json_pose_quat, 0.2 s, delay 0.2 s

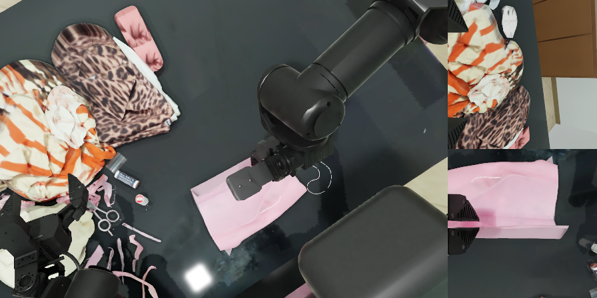R 273 -42 117, 13 12 -98, 99 -8 12, 9. L 487 347 179, 80 -21 -56, -25 -97 0, 108. Camera 185 114 1066, 17 -11 -98, -56 -83 0
{"right": {"position": [0.273, -0.042, 0.117], "rotation": [0.000, -0.731, -0.677, -0.090], "gripper": 0.009}, "left": {"position": [0.487, 0.347, 0.179], "rotation": [0.061, 0.875, -0.110, 0.467], "gripper": 0.108}}

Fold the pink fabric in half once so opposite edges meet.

{"right": {"position": [0.221, -0.037, 0.102], "rotation": [-0.030, -0.712, -0.693, -0.112], "gripper": 0.000}}
